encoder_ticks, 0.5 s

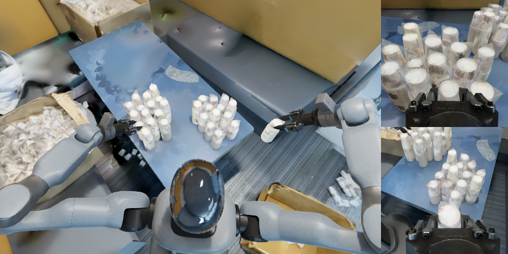R joints -50 -44 18 95 84 -13 -75, 393 -323 341, 24 55 -80, 91 -41 0, 40. L joints 41 29 3 -121 -94 16 23, 436 305 158, 57 -45 -69, -61 -79 1, 39. Camera -92 12 1170, 47 3 -88, 8 -100 1
1484,1545,2254,3129,3002,1901,1196,40,2517,2383,2084,676,983,2230,2307,39

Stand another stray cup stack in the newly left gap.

1484,1545,2254,3129,3002,1901,1196,24,2458,2485,1961,729,883,2356,2423,25
